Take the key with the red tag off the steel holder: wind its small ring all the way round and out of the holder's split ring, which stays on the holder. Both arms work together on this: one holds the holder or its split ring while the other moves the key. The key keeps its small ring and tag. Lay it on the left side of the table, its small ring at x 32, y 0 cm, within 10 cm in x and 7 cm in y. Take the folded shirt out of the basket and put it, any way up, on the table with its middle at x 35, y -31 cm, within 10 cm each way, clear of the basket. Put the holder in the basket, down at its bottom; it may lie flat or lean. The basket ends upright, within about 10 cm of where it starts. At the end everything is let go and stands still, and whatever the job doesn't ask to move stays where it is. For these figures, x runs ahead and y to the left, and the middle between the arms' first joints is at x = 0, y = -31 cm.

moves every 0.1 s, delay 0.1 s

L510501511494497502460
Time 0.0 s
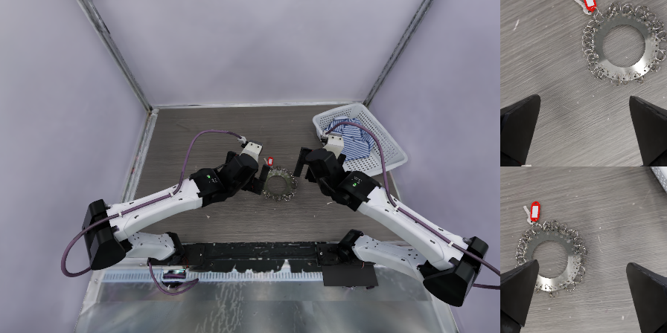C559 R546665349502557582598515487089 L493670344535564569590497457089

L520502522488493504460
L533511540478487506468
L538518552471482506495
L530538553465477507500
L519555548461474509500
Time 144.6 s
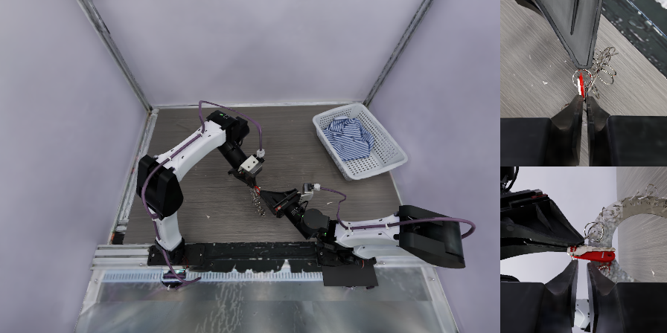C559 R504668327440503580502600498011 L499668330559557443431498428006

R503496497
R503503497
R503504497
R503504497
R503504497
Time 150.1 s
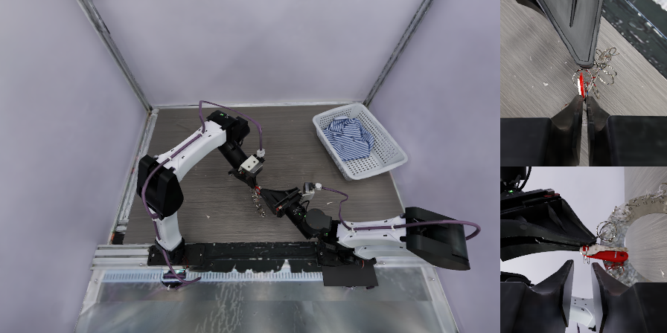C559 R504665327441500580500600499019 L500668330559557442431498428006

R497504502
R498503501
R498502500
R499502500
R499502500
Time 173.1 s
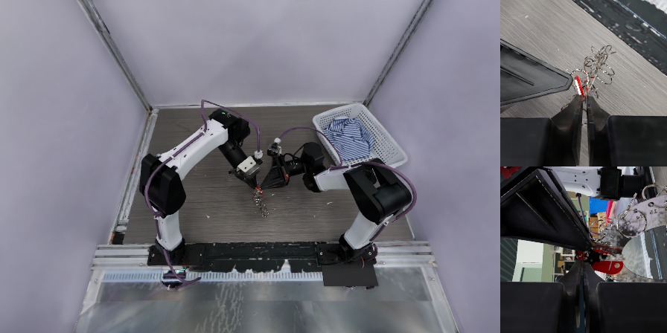C559 R502666331404499473499600501002 L500666328557554438425503434006

R493501492495491497498 L498504493503501501495
R493501492495491497498 L498504493503501501495
R494502491495490497498 L499505492503501501495
R494503493494492496498 L498505493503501501495
R494502496494496496498 L498505496503500501495
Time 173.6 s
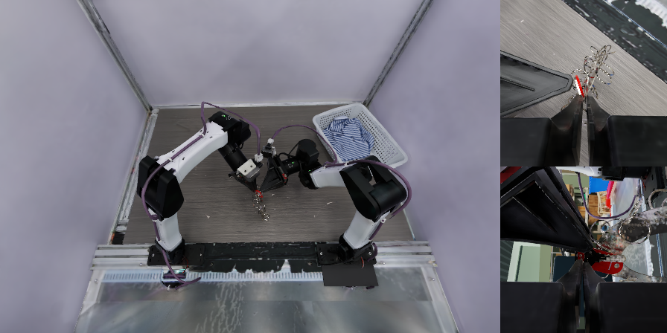C559 R501665327409499459498600503002 L500666325556554438425503434006

R494502498493500496498 L498505498503500501495
R495502499493501496498 L498505499503500501495
R495502500493502496498 L498505499503500501495
R494502500493502496498 L498505499503500501495
R494502500493502496498 L498505499503500501495
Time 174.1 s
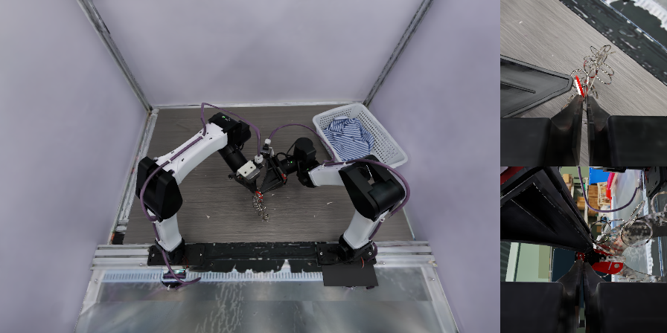C559 R501665327411499455498600503002 L500666325556554438425502434006

R495502500493502496498 L498505500503500501495
R495502501493502496498 L498504500503500501495
R495502501493502496498 L498504500503500501495
R496502501493502496514 L498504500503500501495
R497502502493502496514 L498504500503500501495
R499502503494503496513 L498504500503500501495
R505505501494501496500 L495503502
R509506502494512496500 L494502505502496502495
R512505504494522497500 L494501508502492502495
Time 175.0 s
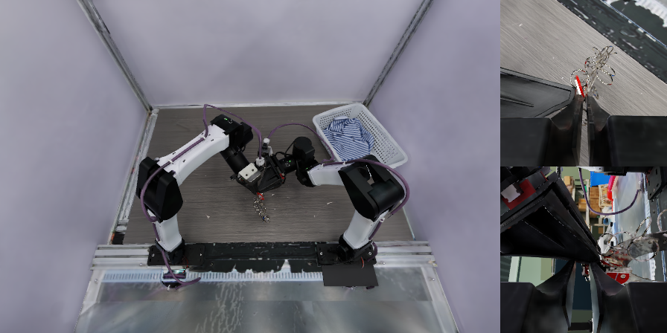C559 R499665327410500456499600502016 L501667324556554437424504436006

R513504503495532498500 L494499510501490502495
R513501503496536499500 L494498512501488502495
R511500503497536500500 L493496512500487503495
R510501503497536500500 L492497513500486504495
R510503504497537500500 L491499515500485504495
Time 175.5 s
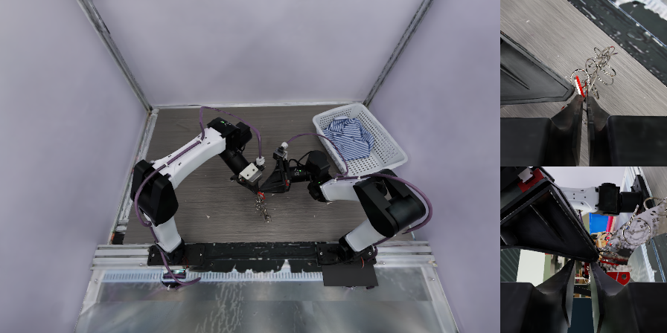C559 R502665329400500493500600500016 L502667325561554442429505430006

R508505502497537499500 L490501515499485505495
R507506501497537499500 L490502517500485505495
R507507501496537499500 L491502520501485506495
R507514504494538498500 L493502522502485504495
R508524509492540496500 L493500520502485504495
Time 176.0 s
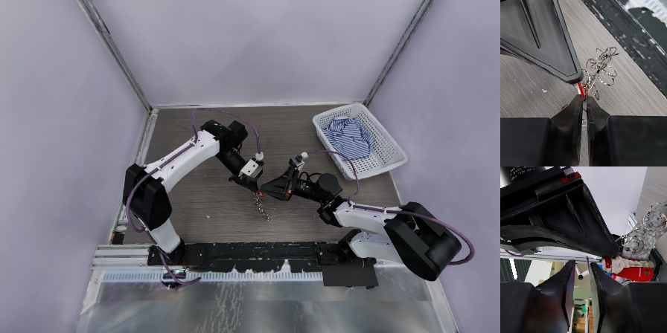C559 R502659327406494534495600505016 L501668327567553449439500421006

R510530517490543494500 L492498515501485504495
R513534520490545493500 L492497514501485504495
R515533522491547492500 L492496515502485504495
R517532523493548492500 L492497516502485505495
R519531524495538491500 L492498515502488504495
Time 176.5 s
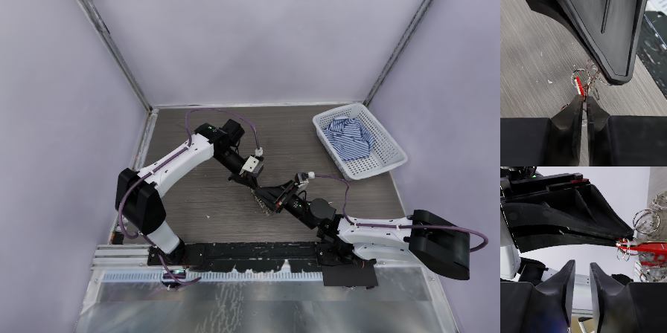C559 R499659325427495568494600501016 L501668330573554457450499413006

R520520523498528494500 L492499513502491504495
R521509520500518497500 L492499511502493503495
R515507513500510497500 L492499510502494503495
R509510508499505496500 L492499508502495503495
R507511506499503495500 L491500506501496504495
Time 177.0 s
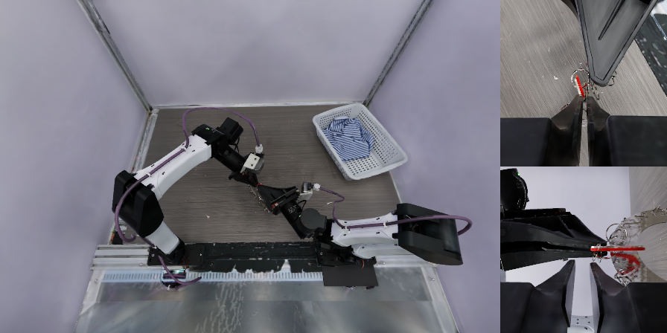C559 R502663330447499585497600500016 L501667333575554462455499411006

R505511503499501495500 L491500505501496504495
R503511502499500495500 L494500502501498503495
R502510499499499496500 L496499500
R501509498500498496500 L498500499
R500507497500498497500
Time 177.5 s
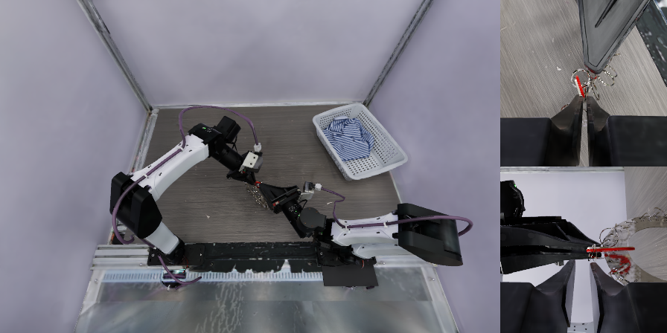C559 R504664331450500587498600499016 L499667334574557466459499409006

R500507497
R500506497
R500504498
R499502498
L502499501
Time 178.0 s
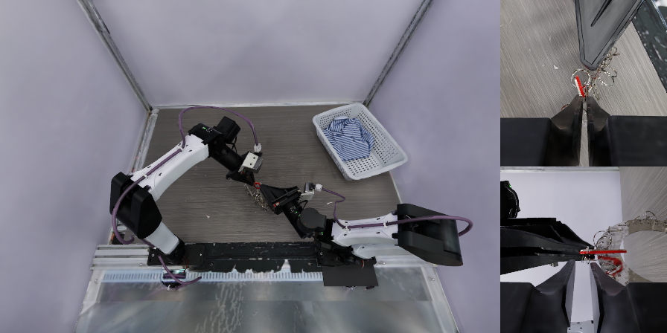C559 R504666331450501586501600499016 L499668334574558465459498409006

L502499501
hold
hold
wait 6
R500500500498500504500
R500500501495500508500
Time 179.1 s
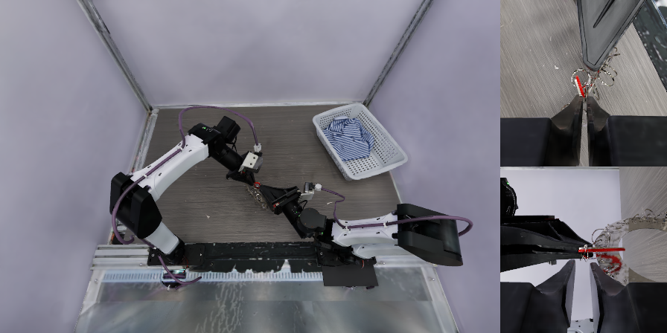C559 R504666331449501586501600499016 L499667334574558465459498409006

R501501501493500512500
R500502501492500514500
R501502502491500516500
R501502502491500516500
R501501502492500512500
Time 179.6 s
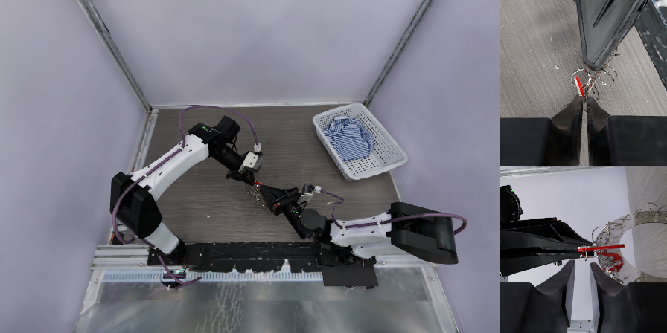C559 R504666331449501586490599493016 L499667334574558465459498409006

R500500501494500508500
R500500501496500505500
R500501501497500503500
R500501501498501503500
hold
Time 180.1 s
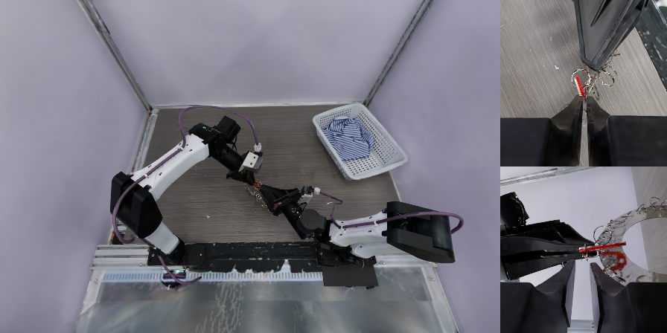C559 R504666331449501586483598489016 L499667334574558465459498409006

R500501502
R500500502
R499500503
R498500504
R497500505
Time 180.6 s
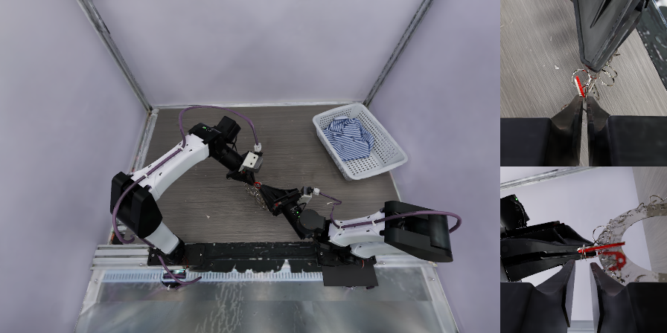C559 R504667331449501586481597487016 L499667334574558465459498409006

R497500505
R496500505
R495500505
R495500504
R495500503
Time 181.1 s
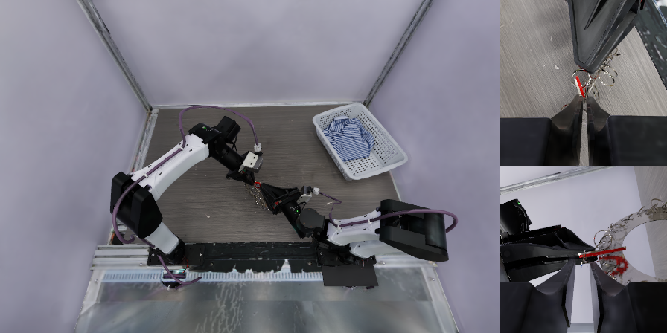C559 R505667332450500587479597487016 L499667334574558465459498409006

R495500502
R495500502
R495500502
R497501501
R498501500
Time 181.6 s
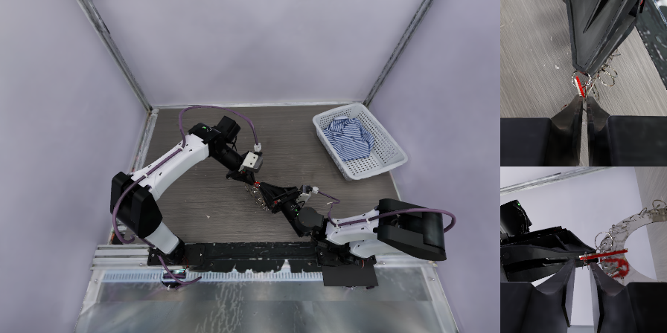C559 R504666333450500587479597487016 L499667334574558465459498409006

R499502499
R499501499
hold
hold
hold
hold
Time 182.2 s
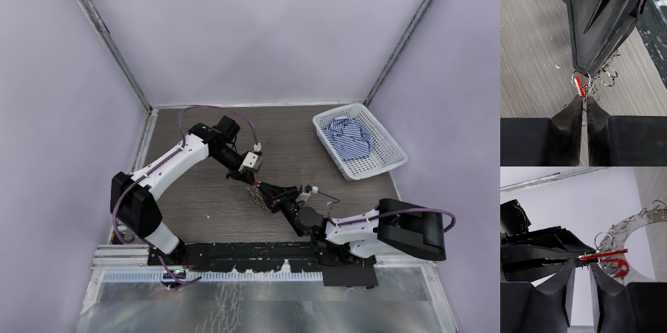C559 R503666333450501587480597488016 L499667334574558465459498409006

hold
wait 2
R500501499
R500502499
R500502499500499499494
R500503499500499499494
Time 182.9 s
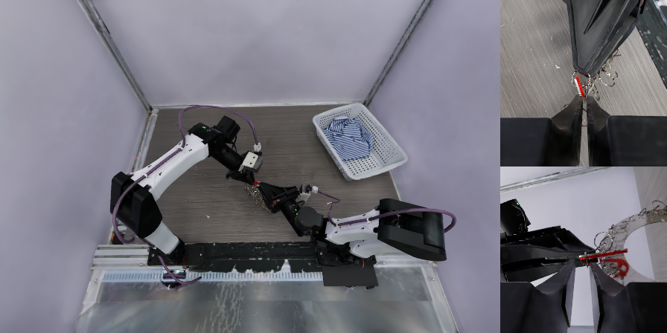C559 R503667333450501587480597488016 L499667334574558465459498409006

R501502499500500500495
R501500499
hold
R502500501
R502500501
R502500501
R502500501
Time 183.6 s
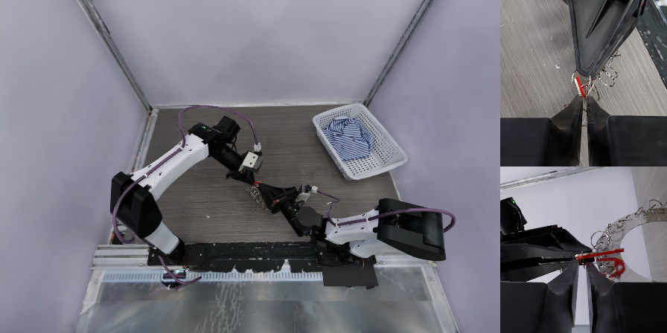C559 R503667333449501586482598488010 L499667334574558465459498409006

R503500501
R503500501
R502500500
hold
hold
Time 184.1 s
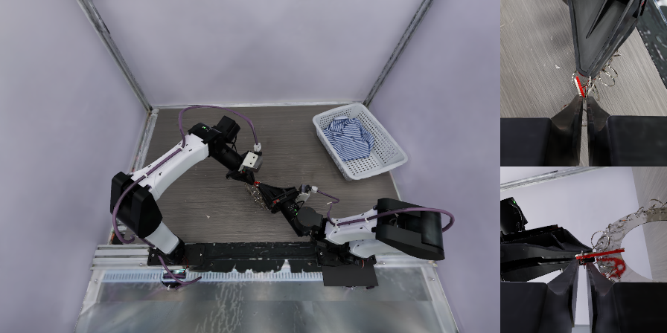C559 R503667333449501586481597488010 L499667334574558465459498409006

hold
R501500500499500500495
R501500501499500500495
R501501501499500500495
R501501500499500500495
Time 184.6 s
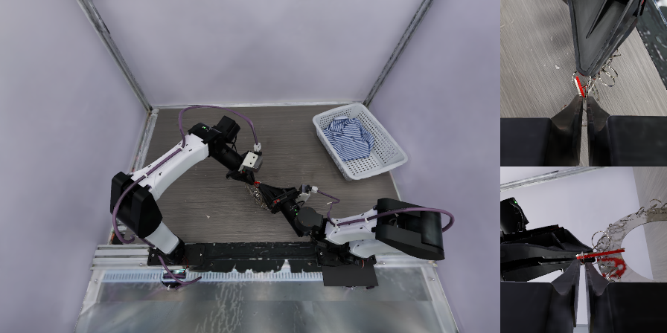C559 R503667333449501586481597488007 L499667334574557465459498409006

R500501499499499500495
R500501499500500499504
hold
hold
hold
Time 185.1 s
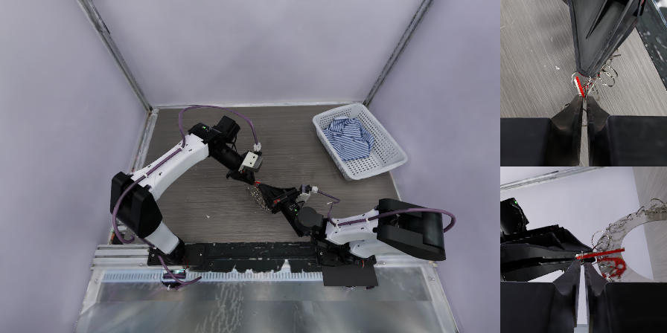C559 R503667333449501586481597488006 L499667334574557465459498409006

hold
R500501500500498500500 L499501500499503499495
R499501500500497500500 L499501501499507498495
R499500499501495501500 L499501501498511497495
R498500497501494501500 L499501500496513496495
R496499496501492502500 L497500498495513495495
R494498495502490502500 L496499497495513495495
R493497494502491503500 L495498496496509496495
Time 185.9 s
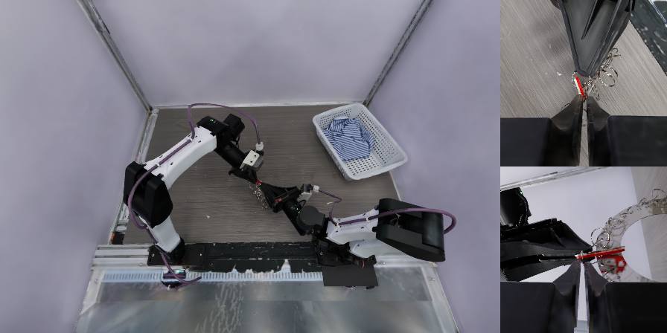C559 R505668334448501586481597487006 L501668336571555456447500415006

R493496494502493502500 L494497495496506497495
R492497493501494502500 L493498495496503498495
R494496495501495502500 L494497496496501499495
R495497497501497501500 L495498497495500499495
R496497497501497501500 L495498497495499500495
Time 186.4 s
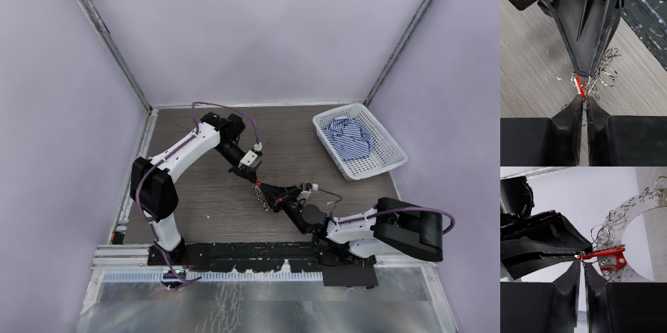C559 R504668334445500583480597487006 L501668335568554450441501420006

R496498497 L496499498496499500495
R498498499 L497499499497499500495
hold
hold
hold
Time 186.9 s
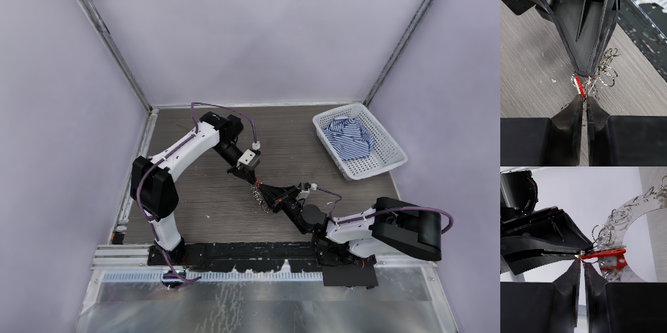C559 R503667333442499582479597487006 L500667334569551448441499419006

hold
hold
L500501502501499501514
L500501502501499501506
R500500501502501496500 L501501502
R501495501504501496500 L501503501502500503500
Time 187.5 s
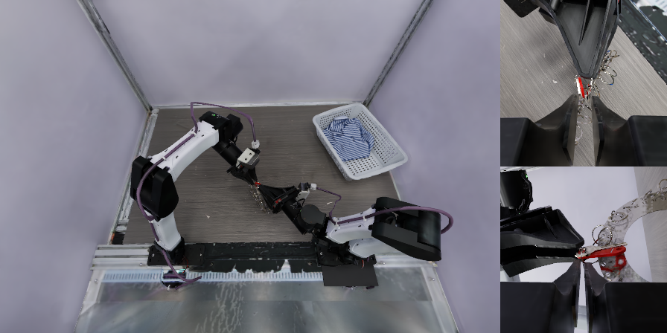C559 R503669333442501581483598486006 L500667335570550449442499419014

R501490501506501495500 L502504500504501505500
R502486501507501494500 L502504501505501506500
R501481501508501495500 L502506500506501507500
R500480502508501495500 L501508498506502508500
R499481503507501498500 L501509497506502508500
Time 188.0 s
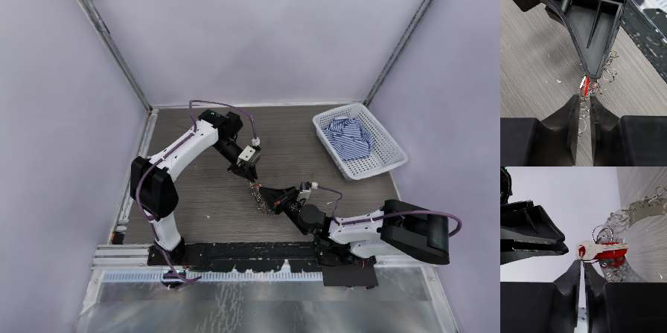C559 R503671332442506581496599491006 L501665336571550450443499418012

R498481503505501501500 L499508497505502507500
R498481503504501504500 L498508499505502506500
R498481503503501505500 L498507499505502506500
R498481503502501506500 L498507499506502506500
R498481503502501506500 L498507499505502505500
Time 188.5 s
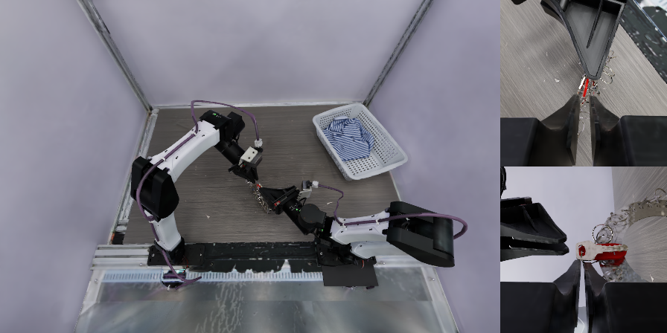C559 R503671332442506581502600494006 L501666335569552450443498418012

R498481503502501506500 L498505499504502503500
R499482503502501506500 L498502500503501502500
R500487503502501505500 L498501500
R501492502501501503500
R501496501 L499499498
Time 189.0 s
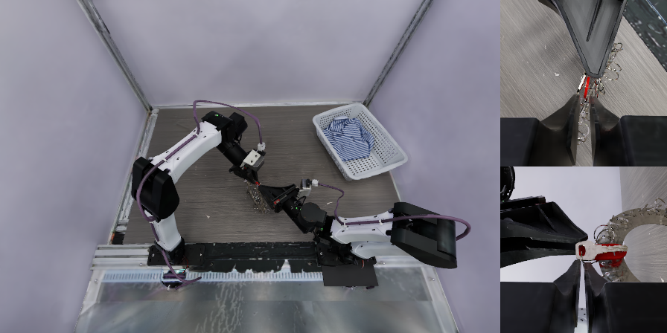C559 R503668332442503581499600495005 L501668336566557452442499419012

R501496501 L500499498
R500496501 L500500498
R500497500 L500501498
R500497500 L500501498
R500497500 L500501498
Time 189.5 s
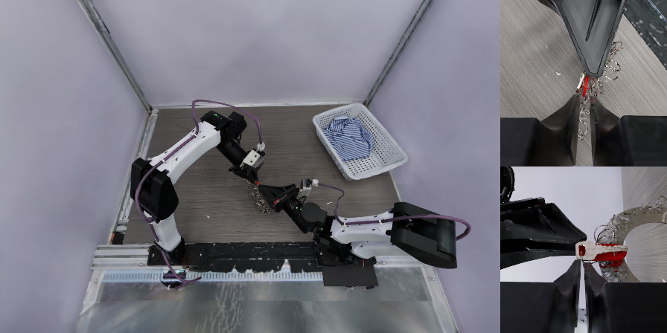C559 R503668332442503581498600495005 L501667336566558452442500419012

R500498500 L500501498
R500498500 L500501498
R500498500 L500501498
R500498500 L500501498
R500498500 L500501498
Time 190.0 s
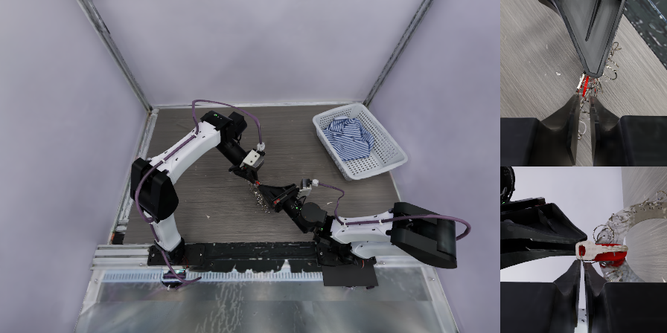C559 R503667332442503581498600495005 L501667336566558452442500419011

R500498500 L500501498
L500501498
L500501498
L500501498
L500501498
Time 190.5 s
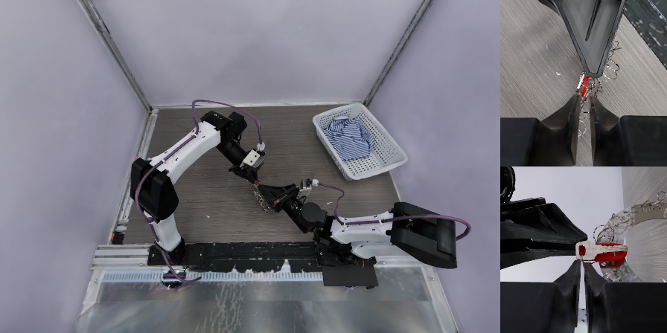C559 R503667332442503581498600495005 L501667336566558452442500419011

hold
hold
hold
hold
hold
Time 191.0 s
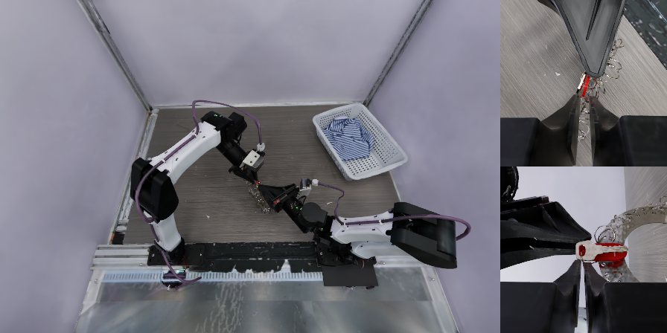C559 R502667332441502581497600496005 L501668335566558452441500419011

hold
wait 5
L498500500
L497500502
L495500503
L493500504
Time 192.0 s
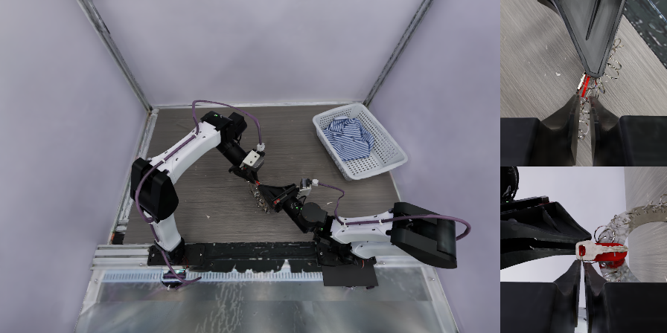C559 R502667332441502581497600496005 L501668335566558452441500419011

L491500503499491500500
R501501501 L490500501498483501500
R501501502 L489500500498475501500
R502498503 L490496500500471502500
R504498505500503501500 L491496501499469503500
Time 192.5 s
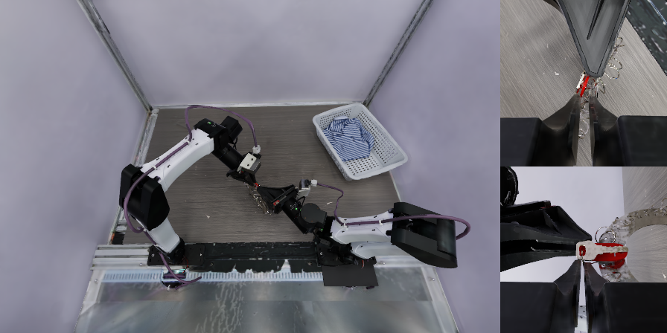C559 R501667331439502579498600495005 L499668334573555459450502413010

R505500507500504500500 L493497501497467504500
R506502508500505500500 L494499501495467504500
R506503508500505499500 L496501499495467504500
R506503508499505499500 L498501500495475503500
R506503507499504499500 L501500503495483503500
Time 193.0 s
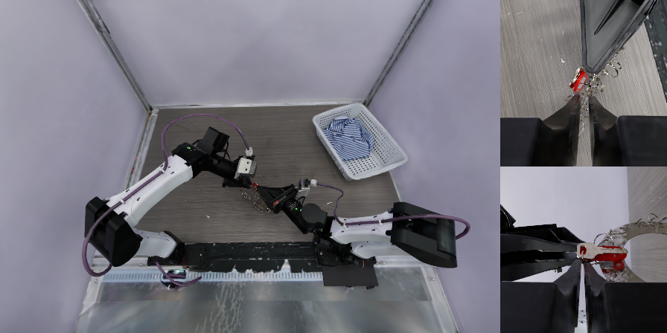C559 R502666331441501580496600496005 L495668330581556483480500402010

R500504500 L504496520502487501500
R495504494499496498500 L504495526506490500500
R493504493499495498500 L505495526508492499500
R494504493499495498500 L505495525509494499500
R495504494499495498500 L505494523509495498500
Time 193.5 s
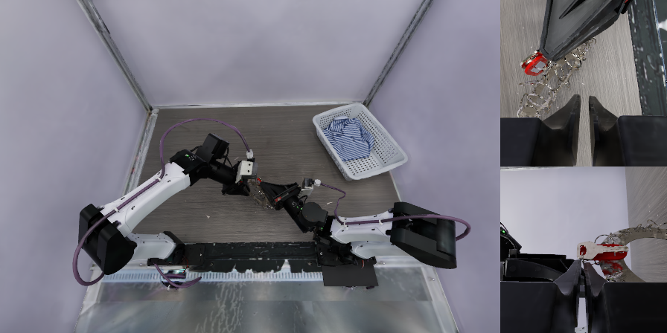C559 R504666334446500584495600496005 L495669327580558486489491401010

R496504495499496499500 L504494519507496498500
R497503496 L503494515506498498500
R498502498 L502494510504499498500
R499502499 L502495506503500498500
R500502499 L501495503
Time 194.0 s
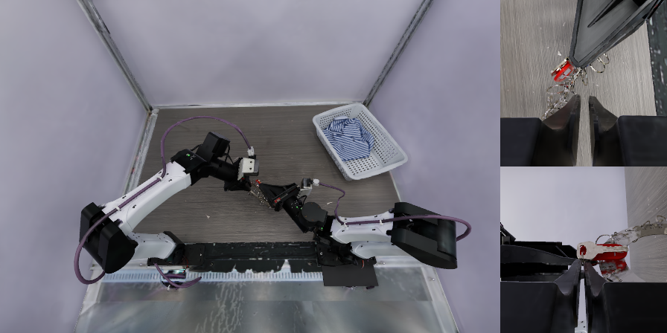C559 R503666333443501582496600496005 L496669332581558492492497400010

R500502500 L500496501
R501502500 L500497499
R501502500 L500498499
R501502500 L500499498
L500499498
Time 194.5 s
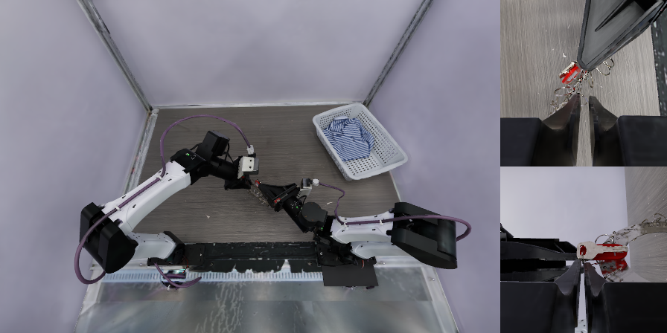C559 R503666333442501582496600495005 L496668333582557493493499400010

R501502501 L500499498
R501502500 L500499498
L500499498
L500499498
L500499498
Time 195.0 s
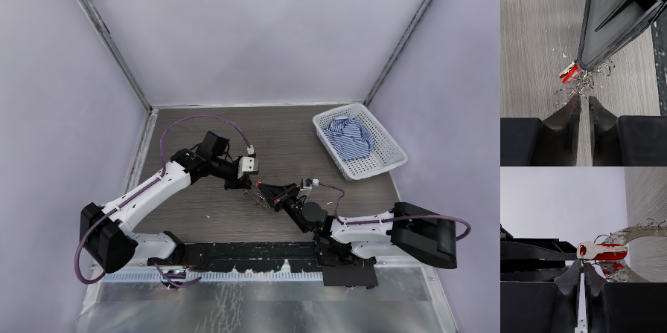C559 R503666333442502582496600495005 L496668333582557493493499400010

L500499498
L500499498
L499499498
L499499498
hold
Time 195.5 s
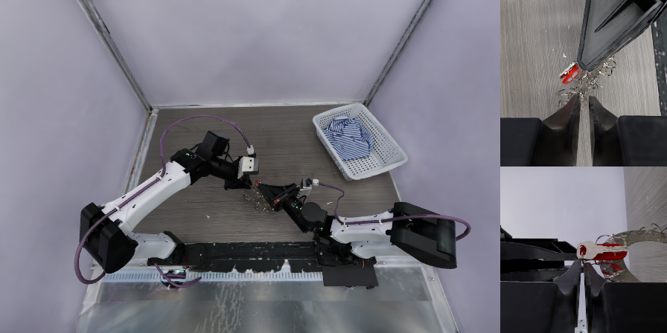C559 R503667333442502582496600495005 L496668333582557493492499400010

hold
hold
hold
hold
hold
